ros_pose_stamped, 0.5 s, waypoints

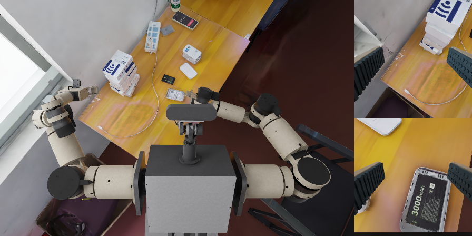R 493 -88 51, 63 -11 -77, -21 -98 -3, 75. L 410 447 291, 57 1 -82, 2 -100 1, 76. Camera -20 50 1215, 30 -1 -95, 0 -100 1
right_pose: {position: {x: 0.4930, y: -0.0876, z: 0.0514}, orientation: {x: 0.934, y: -0.104, z: 0.341, w: 0.022}}
right_gripper: {position: 0.0754}
left_pose: {position: {x: 0.4101, y: 0.4466, z: 0.2911}, orientation: {x: -0.954, y: -0.012, z: -0.298, w: 0.000}}
left_gripper: {position: 0.0756}

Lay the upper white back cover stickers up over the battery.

right_pose: {position: {x: 0.5704, y: -0.0642, z: 0.1008}, orientation: {x: 0.903, y: 0.168, z: 0.385, w: -0.089}}
right_gripper: {position: 0.0756}
